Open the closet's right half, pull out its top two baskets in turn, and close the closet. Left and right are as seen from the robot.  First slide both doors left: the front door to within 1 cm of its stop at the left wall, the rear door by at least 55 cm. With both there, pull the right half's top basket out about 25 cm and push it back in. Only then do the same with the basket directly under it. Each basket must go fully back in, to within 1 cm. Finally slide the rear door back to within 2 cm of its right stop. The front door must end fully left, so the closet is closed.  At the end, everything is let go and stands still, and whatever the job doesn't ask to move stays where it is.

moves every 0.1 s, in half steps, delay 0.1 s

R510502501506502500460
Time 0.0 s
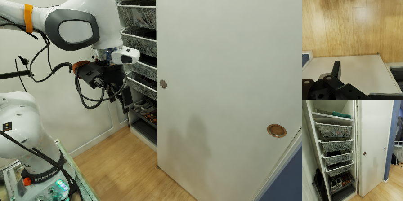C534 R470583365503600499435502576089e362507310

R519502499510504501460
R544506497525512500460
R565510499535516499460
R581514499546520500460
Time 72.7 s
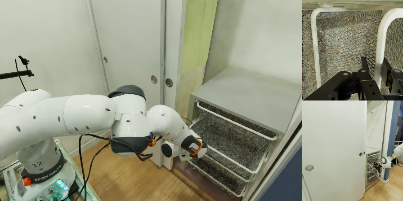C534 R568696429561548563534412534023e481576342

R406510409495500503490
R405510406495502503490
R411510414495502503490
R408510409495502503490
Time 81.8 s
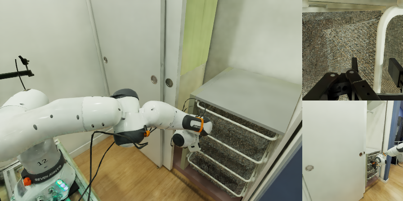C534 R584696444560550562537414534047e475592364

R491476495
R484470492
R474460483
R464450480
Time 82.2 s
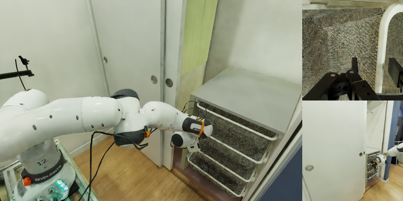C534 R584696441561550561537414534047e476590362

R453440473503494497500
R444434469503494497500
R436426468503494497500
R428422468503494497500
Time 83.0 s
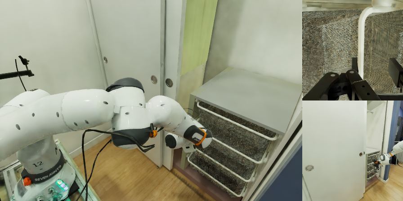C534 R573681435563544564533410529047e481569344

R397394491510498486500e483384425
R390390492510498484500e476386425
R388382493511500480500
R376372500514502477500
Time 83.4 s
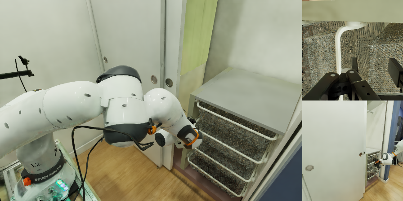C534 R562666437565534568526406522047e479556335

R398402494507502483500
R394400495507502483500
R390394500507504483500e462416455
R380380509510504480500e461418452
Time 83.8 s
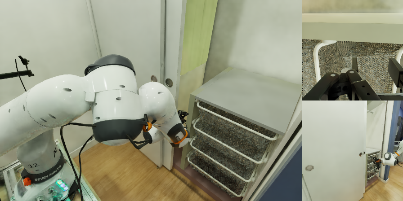C534 R551654440567524570519403515047e477548330

R369378517510504480500
R367382518507504481500
R366388522505504483500
R365392526505504483500e468448473
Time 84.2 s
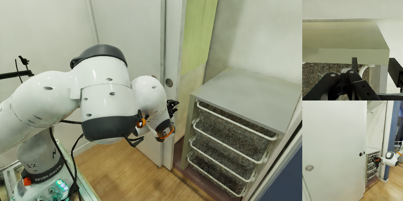C534 R534635449569510571510401504047e473541325

R371400526502504484500e475462471
R380410522502506486500
R409432517499506487500
R431450519499506489500e499512479
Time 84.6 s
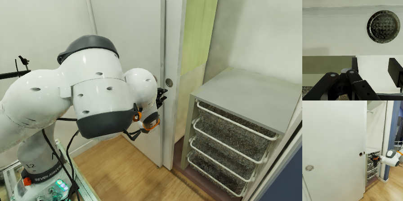C534 R520621457569502572504400499047e472538324

R466472518496506493500e510528480
R490488516495508497500
R506500510494510498500
R505506503494508500500e515554473
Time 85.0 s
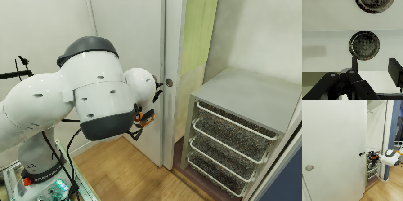C534 R515615462569498572500400497047e472539324

R505508503492506500500e516556471
R503510505492504500500
R502512507491504502500
R500512506491502502500e511554474
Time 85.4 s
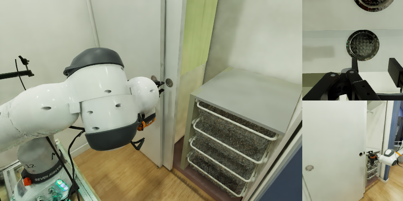C534 R517614464571497571500400497047e474545322

R498512508492500500500e511554474
R498510508492500500500
R497510505494500500500
R495508505494498500500e506544477
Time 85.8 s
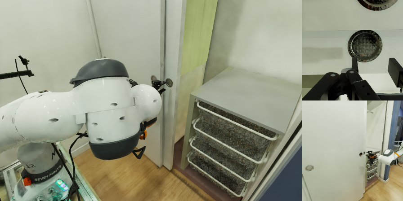C534 R520614466572498570500400497047e476550321

R489506503492498500500e504534478
R485504500492498498500
R485504496494498498500
R483504495494498498500
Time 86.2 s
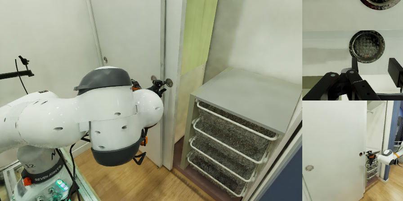C534 R521615467572499569501400497047e477554320

R483502495492496498500
R483502495494498498500
R485500496
R487500494
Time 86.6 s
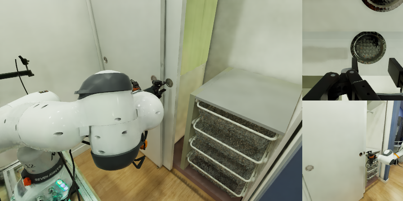C534 R520615467572500570500400500047e477556319

R490500497
R497500497
hold
hold
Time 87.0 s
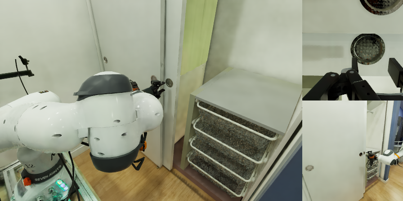C534 R518615466571500570500400500047e476556318

hold
R506500502500500500460
R507500504500500500460
R517500513500500500460
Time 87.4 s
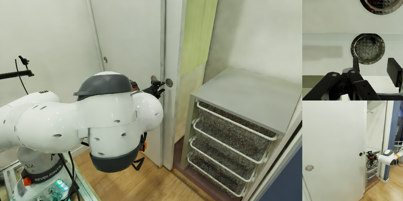C534 R518615466571500570500400500039e476556318

R525500523500500500466e509518515
R534502534500500500475e510524523
R538504543500500500485
R535510547500500500494
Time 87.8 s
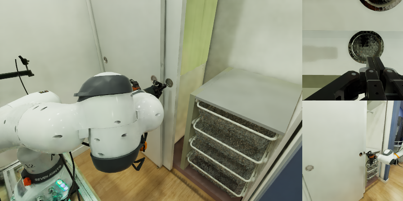C534 R522614467572499570499400500000e477557319

R531512548
R526512542
R523512537
R523514531
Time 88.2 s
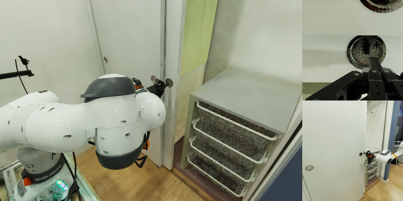C534 R525614471572498569499400499000e478559321

R523514531e508520523
R521514528e507520520
R521512530
R519510528
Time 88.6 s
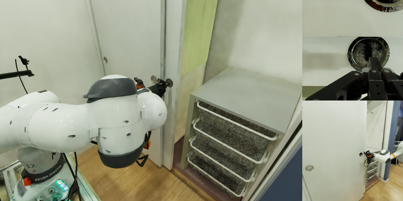C534 R527614473572499569499400499000e479561323

R518508527
R516508525
R517508523
R515508521
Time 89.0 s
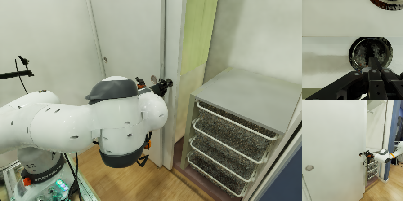C534 R529615474572499569499400499000e479562324

R516508519
R515506514
R515506512
R518506511
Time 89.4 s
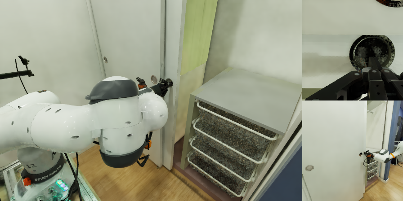C534 R530615474572499569499400500000e479562324

R519504507
R521504506
R522504502
R525502500e501510498
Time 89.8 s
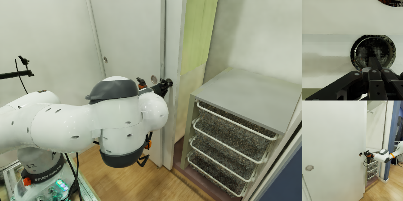C534 R530615474572500570499400500000e479562324

R525502498e501510498
R525502498
R527502499
R527502499
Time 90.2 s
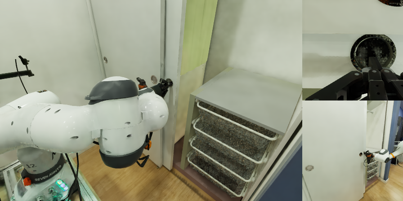C534 R530615474571500570500400500000e479562323

R527502499
R527502499
R527502499
R526502497
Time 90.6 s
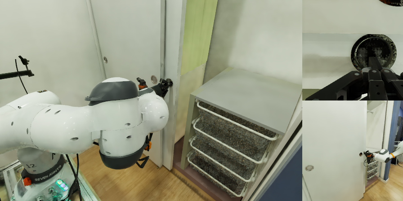C534 R530615474570500571500400500000e479562323

R526502497
R524502496
R522502495
R522502495
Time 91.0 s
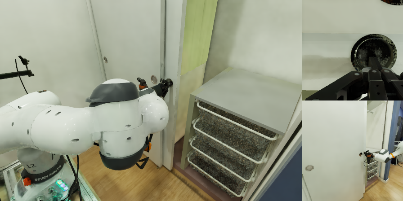C534 R530615474570500571500400500000e479563323

R522502495
R522502495
R522502495
R522502495
R522502495
R522502495
R522502495
R522502495
R527500493
R531500492
R544498483
R558496476
R575496458
R592496444502506501500
R608494427502508501500
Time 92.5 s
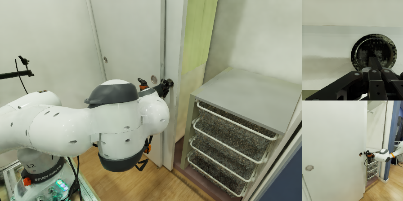C534 R532615473569501573500400501000e478563321

R620494416502510501500
R614494423502512501500
R616494421502512501500e491494471
R614494423502510501500e492494477
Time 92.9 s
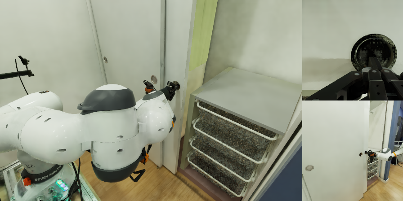C534 R543615462569501572500400501000e476563314

R608494427504506501500
R605492431504506501500
R605492433504506501500
R602492434504506501500
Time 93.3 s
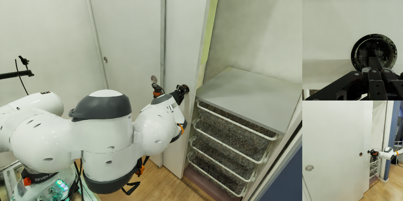C534 R553615452570501572500400502000e475562309

R602492436504504501500
R602492436504504501500
R599492437504504501500
R601492438504506501500
